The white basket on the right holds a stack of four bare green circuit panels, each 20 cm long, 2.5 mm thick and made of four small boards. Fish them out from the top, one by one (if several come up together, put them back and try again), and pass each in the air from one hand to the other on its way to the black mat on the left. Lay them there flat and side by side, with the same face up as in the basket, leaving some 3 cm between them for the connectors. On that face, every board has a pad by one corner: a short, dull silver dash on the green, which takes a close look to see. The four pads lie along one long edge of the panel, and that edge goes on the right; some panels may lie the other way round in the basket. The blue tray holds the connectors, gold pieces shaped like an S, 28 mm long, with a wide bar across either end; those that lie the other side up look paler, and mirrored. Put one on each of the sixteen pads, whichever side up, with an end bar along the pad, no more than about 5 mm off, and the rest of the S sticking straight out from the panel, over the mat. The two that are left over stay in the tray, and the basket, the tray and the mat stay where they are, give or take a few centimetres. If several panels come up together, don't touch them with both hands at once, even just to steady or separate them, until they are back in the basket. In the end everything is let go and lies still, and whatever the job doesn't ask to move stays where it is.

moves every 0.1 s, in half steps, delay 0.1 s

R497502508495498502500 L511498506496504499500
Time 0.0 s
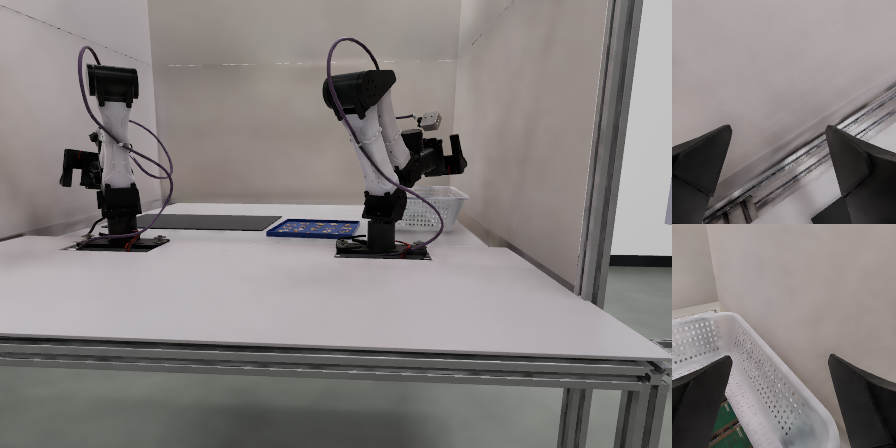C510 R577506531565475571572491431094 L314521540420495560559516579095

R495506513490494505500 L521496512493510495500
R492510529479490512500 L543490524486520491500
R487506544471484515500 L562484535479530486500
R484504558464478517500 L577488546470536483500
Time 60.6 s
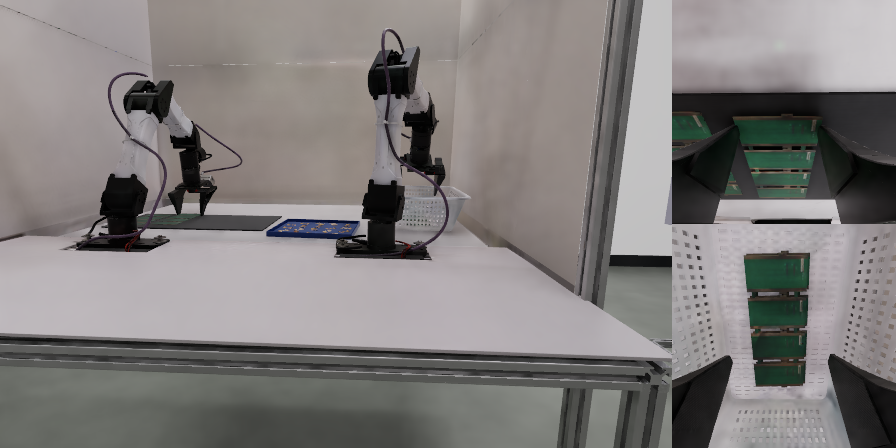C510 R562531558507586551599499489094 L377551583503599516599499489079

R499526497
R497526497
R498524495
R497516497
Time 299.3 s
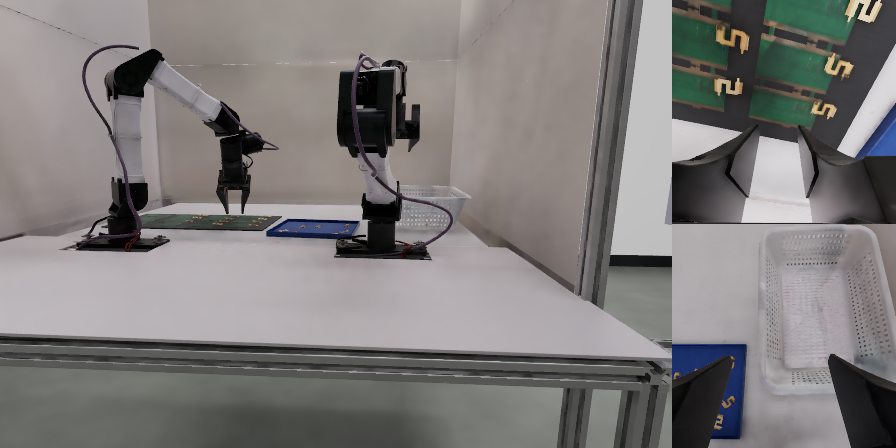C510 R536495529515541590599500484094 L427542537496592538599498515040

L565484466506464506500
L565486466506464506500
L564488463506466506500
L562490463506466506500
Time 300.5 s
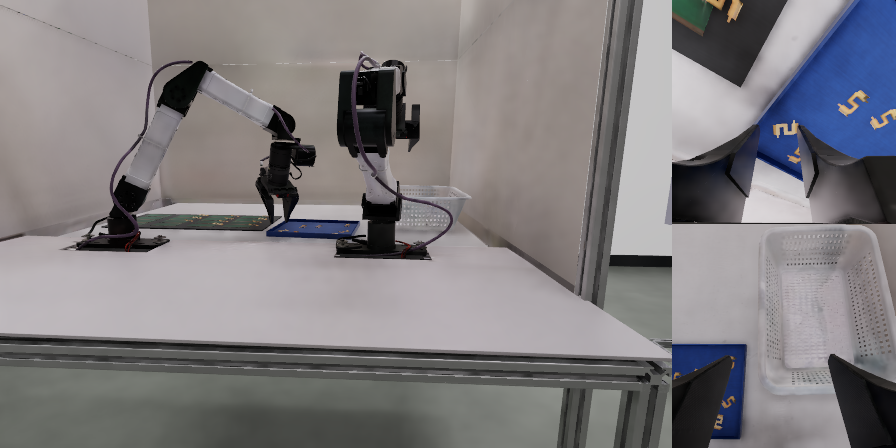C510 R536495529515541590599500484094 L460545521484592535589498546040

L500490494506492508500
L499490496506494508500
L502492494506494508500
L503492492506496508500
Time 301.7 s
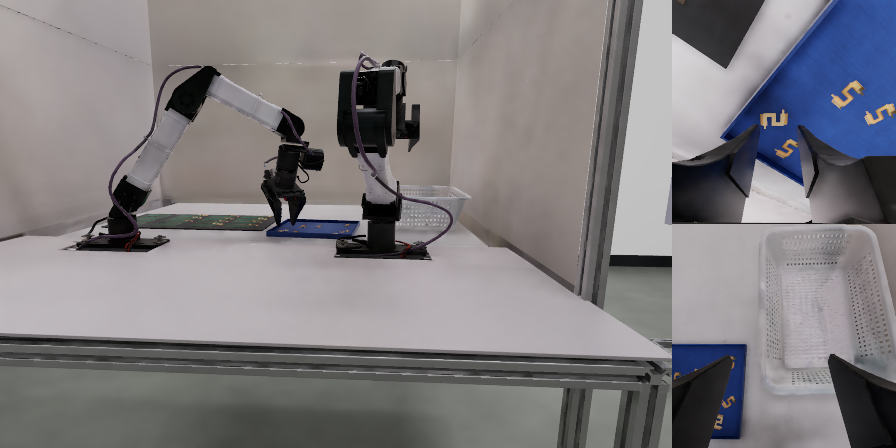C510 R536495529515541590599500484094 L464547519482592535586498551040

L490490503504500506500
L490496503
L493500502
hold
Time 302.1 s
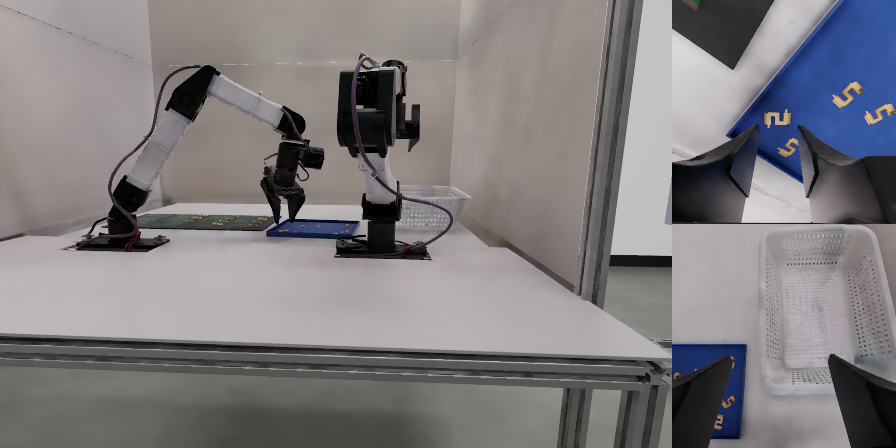C510 R536495529515541590599500484094 L463545519479591536586499551040

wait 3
L501504498
L501508498
L500514500500502500500
L500520500500504500500
L500520500
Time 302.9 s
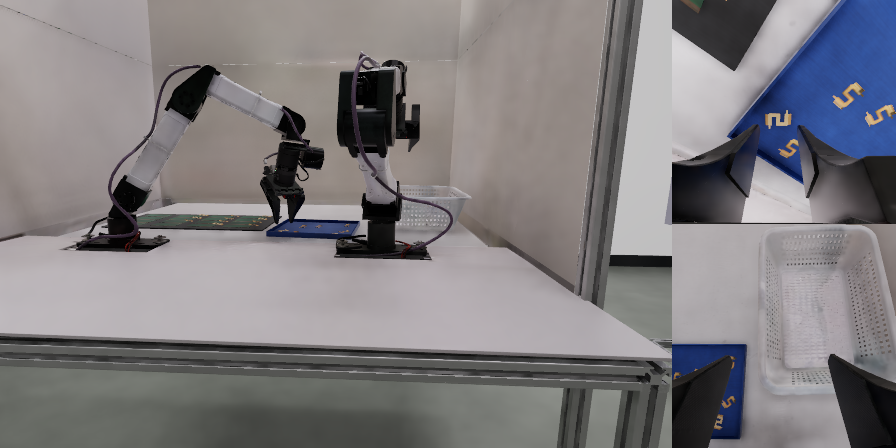C510 R536495529515541590599500484094 L463545519479591537586499551040

L500524500
L500524500498506499500
L500524500
L498524499499506502500
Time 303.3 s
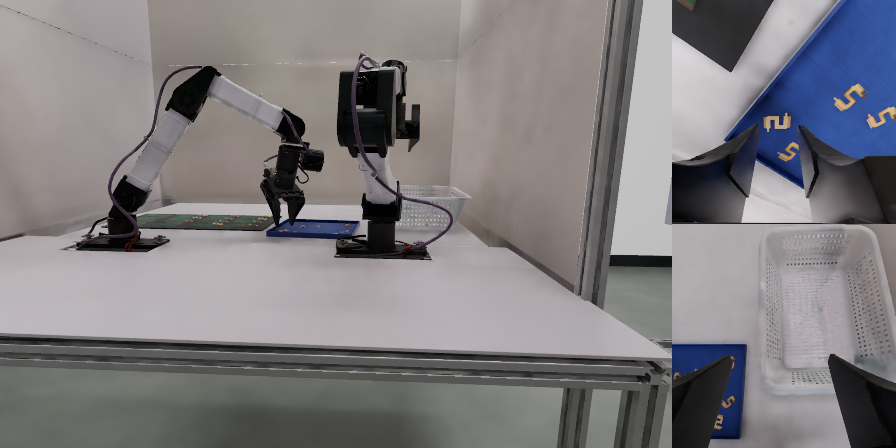C510 R536495529515541590599500484094 L463547519479591537586499551040

L502518501
L500516500
L498514499
L496512499
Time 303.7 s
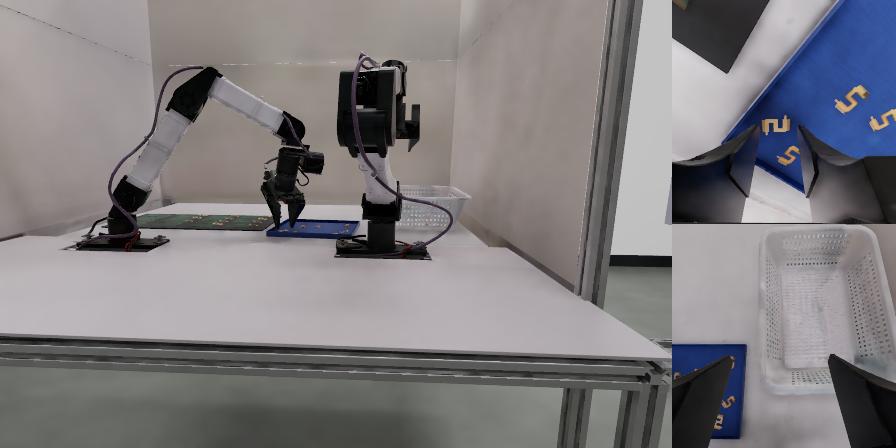C510 R536495529515541590599500484094 L463548519480591537586498550040

L496512499
L496510499
L500506500
hold
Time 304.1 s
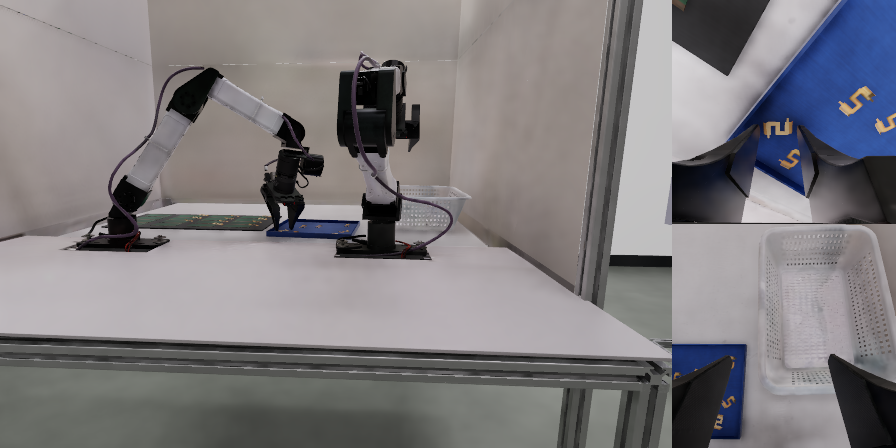C510 R536495529515541590599500484094 L463550519480591537587499549040

hold
hold
hold
L497500501500500500494
L498500499500500500494
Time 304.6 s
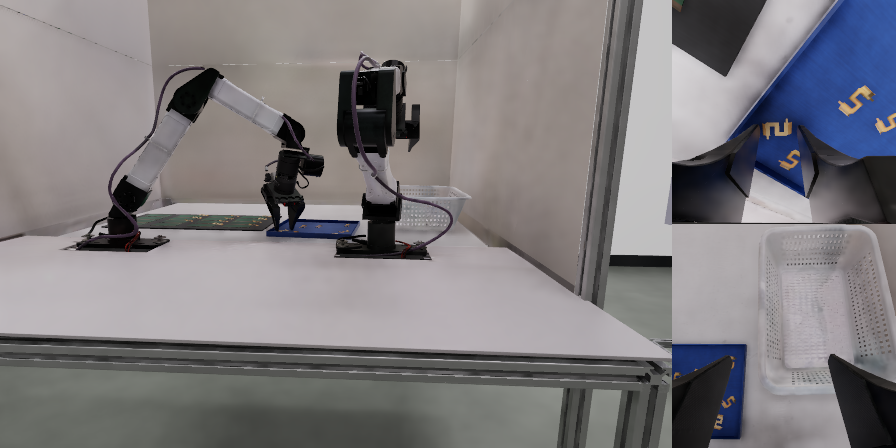C510 R536495529515541590599500484094 L463550519480591537587499548039

L498500499500500500488
L500498500500500500488
L500498500500500500488
L498498499498500499488
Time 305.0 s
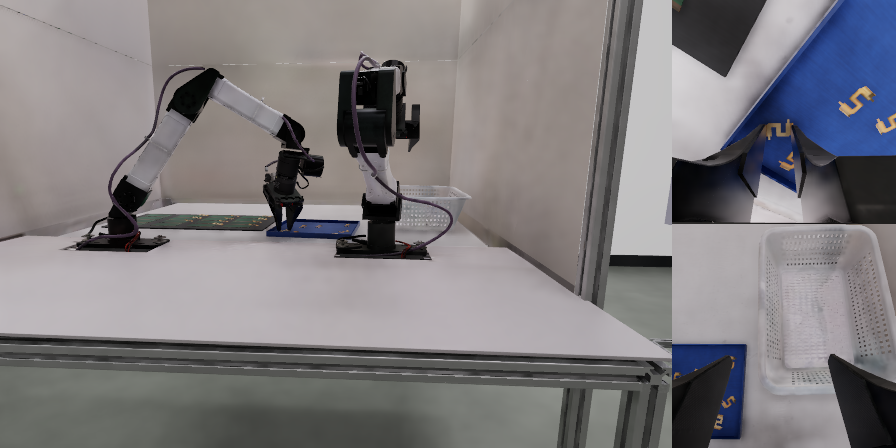C510 R536495529515541590599500484094 L463550519480591537588499548027

L498498499498500499494
L498498499500500500494
L498484499500500500494
L498470499498500499504
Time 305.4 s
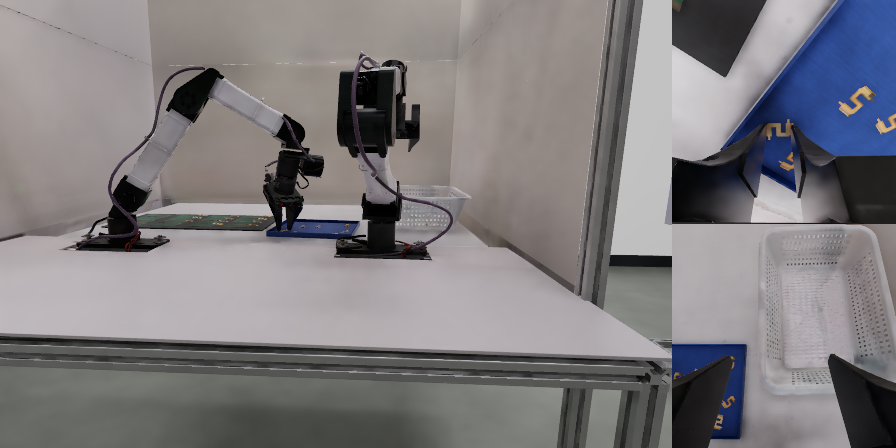C510 R536495529515541590599500484094 L463550519480591537588499548027

L500464500
L500460500
L506448502
L508440503
L493436508500502494500
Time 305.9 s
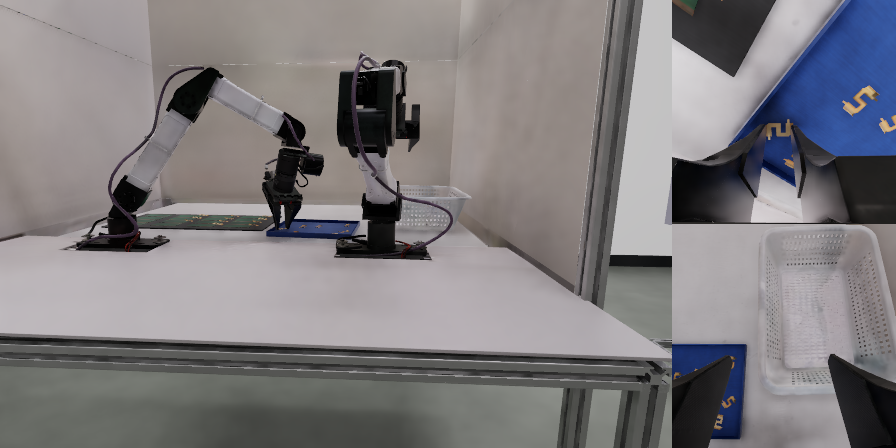C510 R536495529515541590599500484094 L462548519478590537588502548027

L478434514500504494500
L452440523500510494500
L428448530500516494500
L417462536502516494500
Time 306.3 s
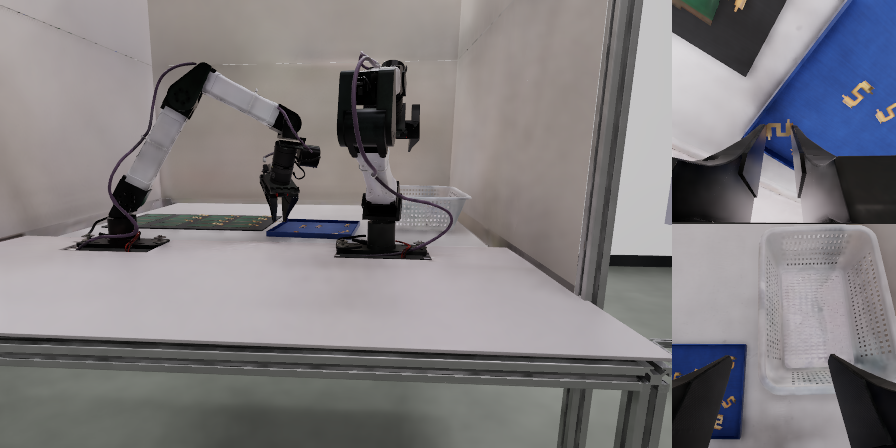C510 R536495529515541590599500484094 L457543519479591537590503544027

L426470542503520492500
L434474542504522489500
L435478545504524489500
L433478546506524489500
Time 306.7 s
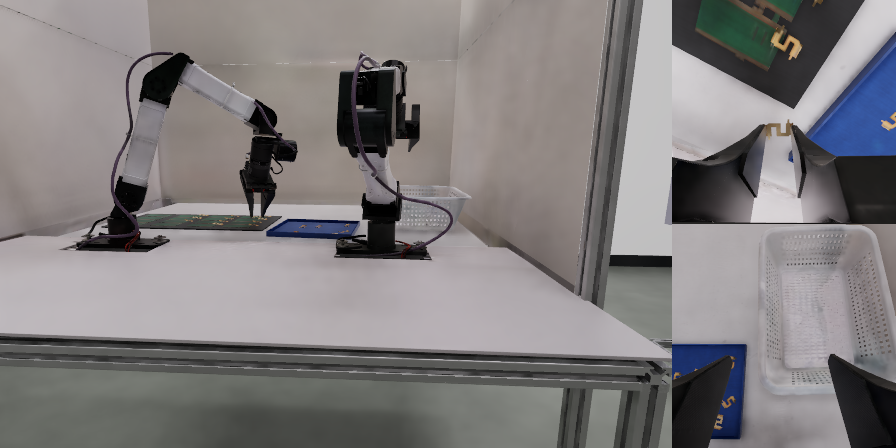C510 R536495529515541590599500484094 L442541523480591536593505537027

L435476547506526489500
L435478547506526489500
L433482546506528489500
L433484546504528489500
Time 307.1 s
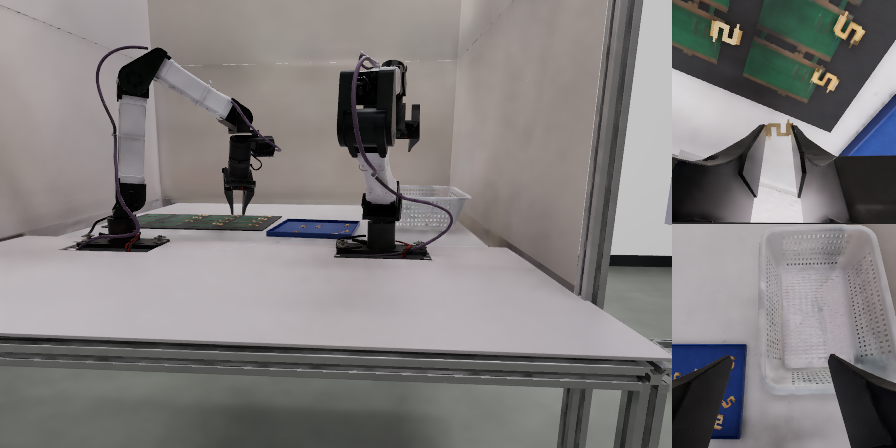C510 R536495529515541590599500484094 L428540528484591538596505528027

L434486542504528489500
L439486542502530488500
L439488540502530488500
L441490541502532488500
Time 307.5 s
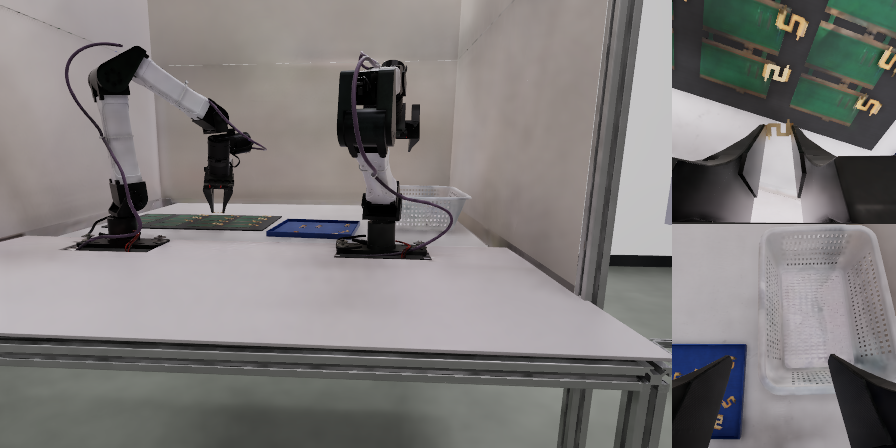C510 R536495529515541590599500484094 L413540533487591539598505519027

L441492541503532486500
L440494543505534487500
L442494543505534487500
L449500543507534487500
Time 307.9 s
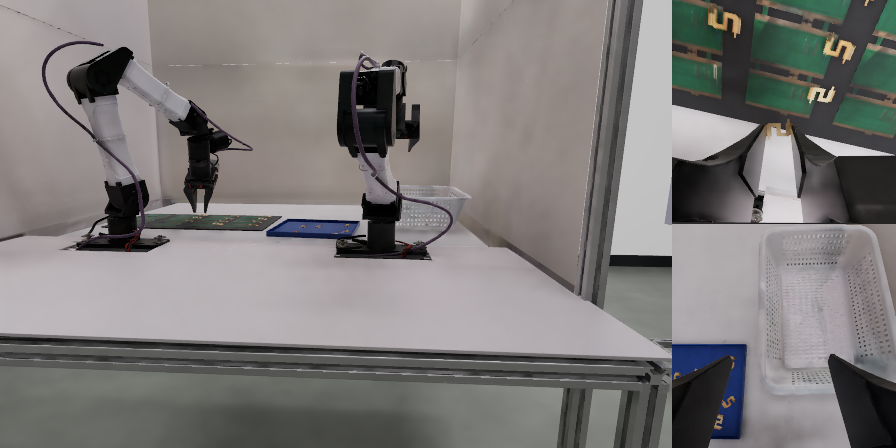C510 R536495529515541590599500484094 L399541538491592538599505510027

L462504542507532487500
L474506537509530486500
L485502535509526486500
L492498535511522487500
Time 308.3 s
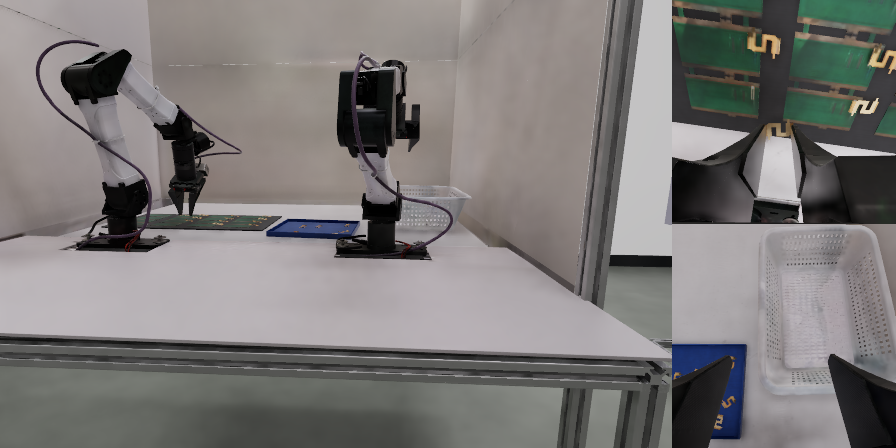C510 R536495529515541590599500484094 L388544540495593536600505501027

L501492534513518488500
L504492531513514488500
L505494529511512487500
L503496529511510487500
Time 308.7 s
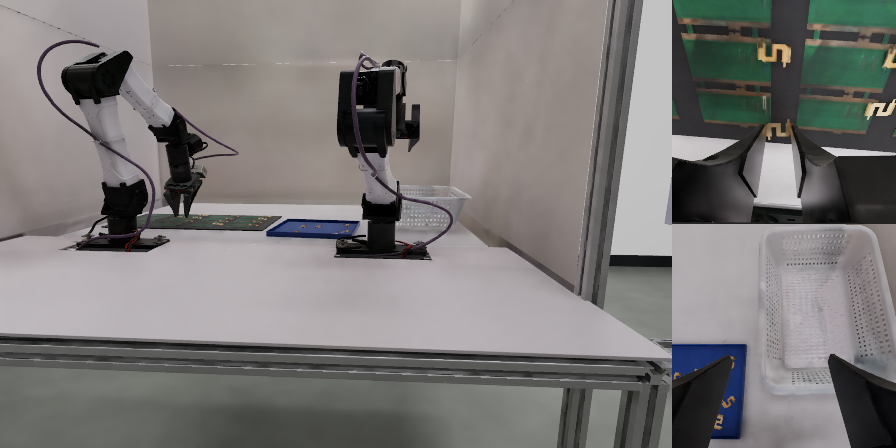C510 R536495529515541590599500484094 L385545542498593536600504494027

L501496528511508487500
L503498527510508489500
L503498527510508489500
L510494527510506489500
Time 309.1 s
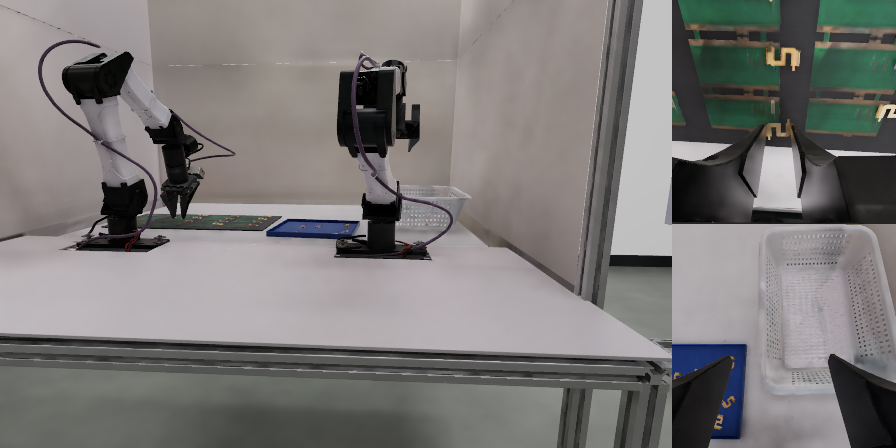C510 R536495529515541590599500484094 L383546543500593537600504491027

L513494524508504488500
L515494522508504488500
L515494522508504488500
L515494522508502488500
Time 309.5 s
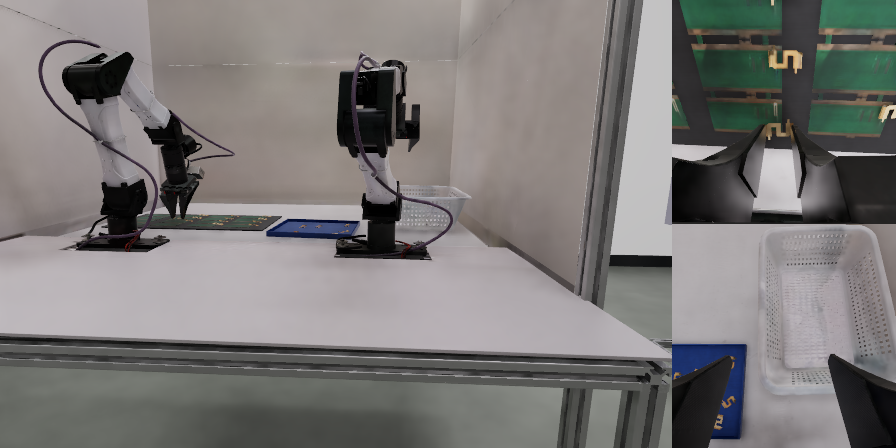C510 R536495529515541590599500484094 L382546543500593537599504490027

L514494520508502488500
L513494517508502490500
L511496512505500493500
L506496506
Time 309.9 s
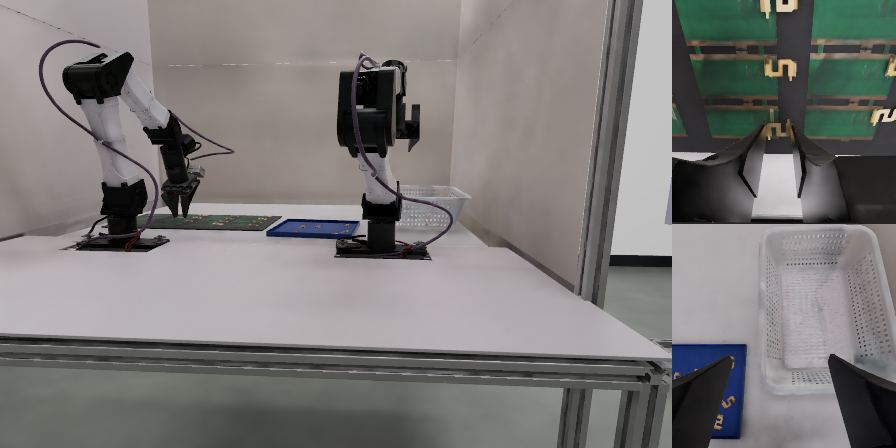C510 R536495529515541590599500484094 L384546545504592540599500489027

L503498503
hold
hold
hold
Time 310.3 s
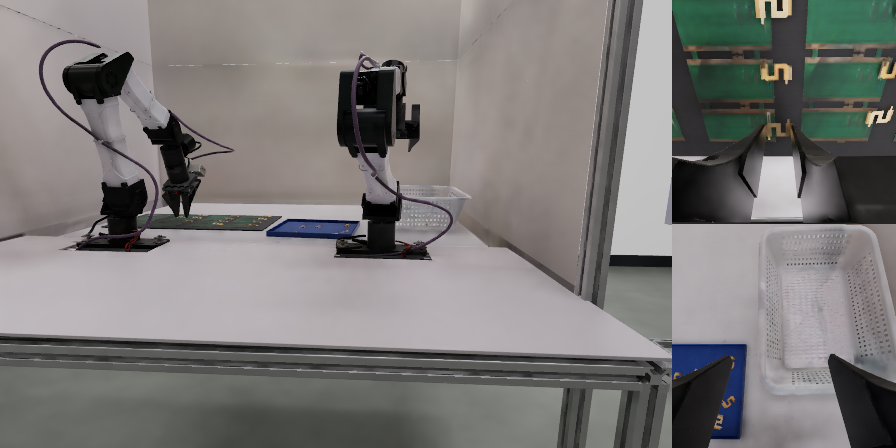C510 R536495529515541590599500484094 L384546546506591540599499489027

L497502501
L497506501
L499512502
L497516501
L498518499
L496518499
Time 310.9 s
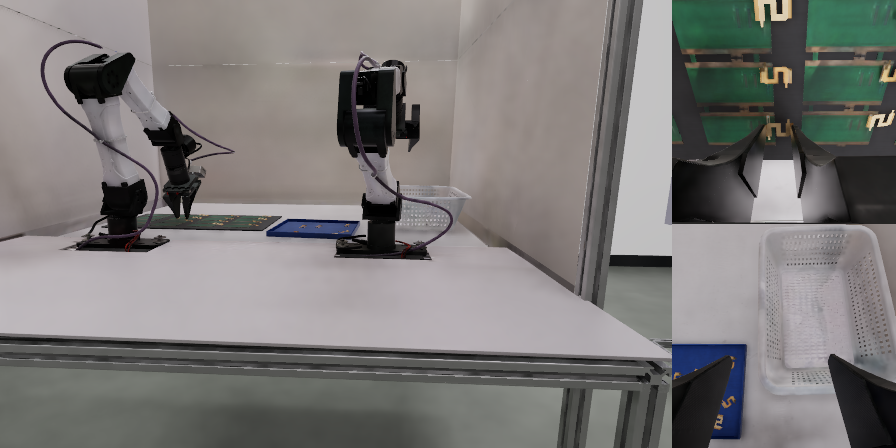C510 R536495529515541590599500484094 L384547546506591540599499489027

L498516499
L498512499
L498508499
L498506499
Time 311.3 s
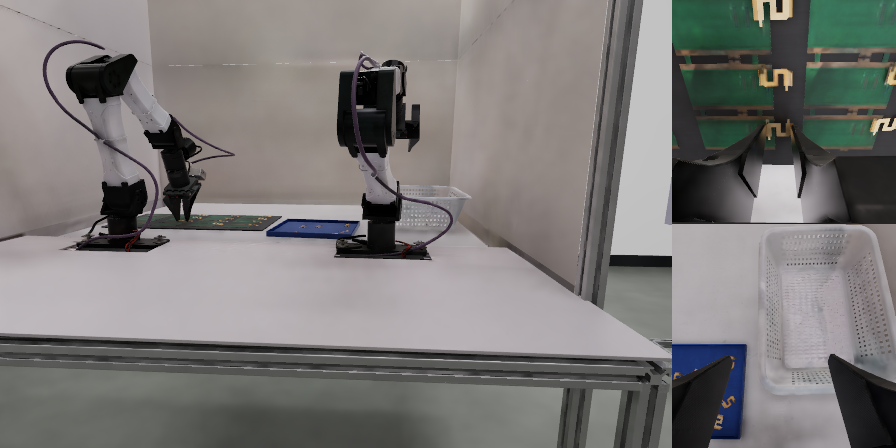C510 R536495529515541590599500484094 L384549546506591540599499489027

L497504497
L497504497
L498504495
L498504495
L497504497
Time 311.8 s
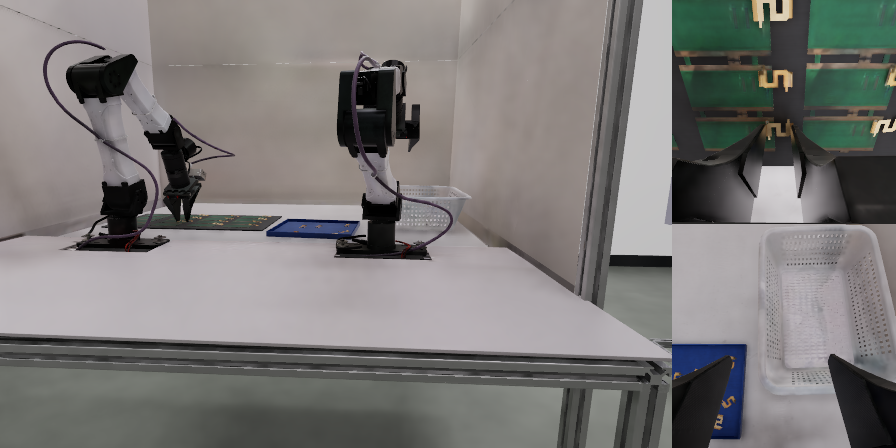C510 R536495529515541590599500484094 L384549546506591540599499489027

hold
hold
hold
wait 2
L500498500500500500518
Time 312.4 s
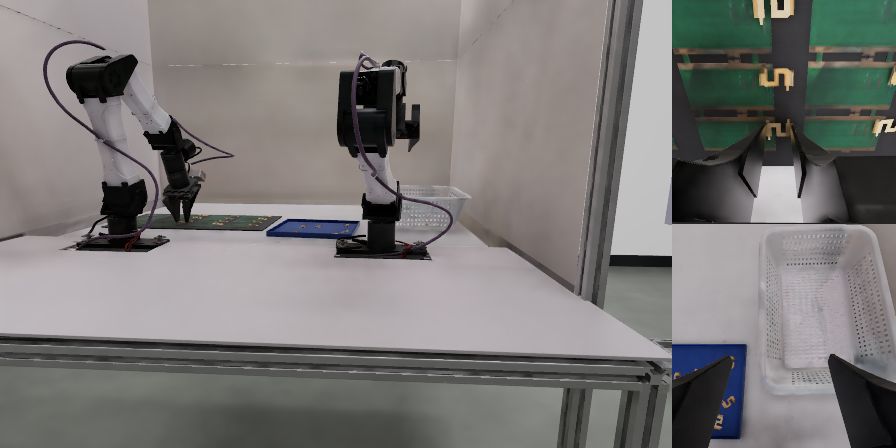C510 R536495529515541590599500484094 L384549546505591540599499489027

L500498500500500500518
L500498500500500500515
hold
hold
